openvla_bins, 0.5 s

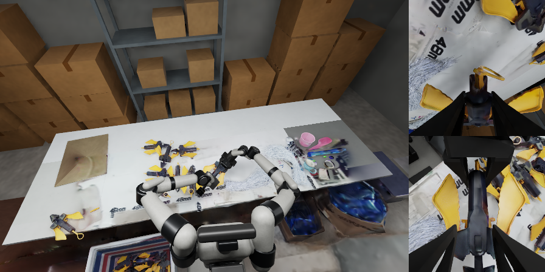R 112 206 1147, -53 72 45, -74 -65 17, 42. L 45 282 1157, 11 13 99, -75 -64 16, 31. Camera 1234, -2 -63 -77

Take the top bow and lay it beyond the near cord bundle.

107 150 145 134 124 129 120 128 128 128 128 127 127 44
